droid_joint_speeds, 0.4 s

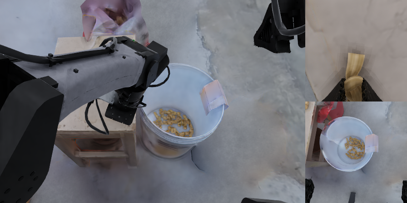R joints -12 77 99 -84 -7 -12, 277 -266 311, 49 3 -87, 3 -100 -1, 94. L joints -41 120 85 -59 -13 -109, 306 20 14, 9 23 -97, 92 -39 -1, 18. Camera 54 0 553, 46 -12 -88, -13 -99 7

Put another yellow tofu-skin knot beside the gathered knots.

[0.00, 0.00, 0.00, 0.00, 0.00, 0.00, 0.00, 0.00, -0.07, 0.12, -0.18, 0.00, 0.00, 0.85]
